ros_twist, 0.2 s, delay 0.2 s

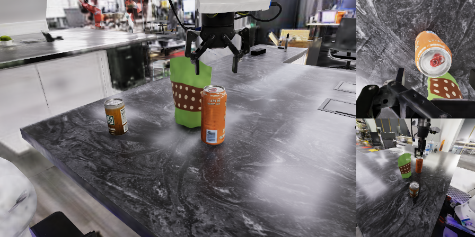R 522 -55 198, 0 0 -100, -71 70 0, 89. Camera 14 -382 372, 66 60 -45, 66 -75 -3

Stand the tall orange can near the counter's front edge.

twist: {linear: {x: -0.003, y: 0.000, z: -0.125}, angular: {x: 0.00, y: 0.00, z: 0.00}}
gripper: {position: 0.089}
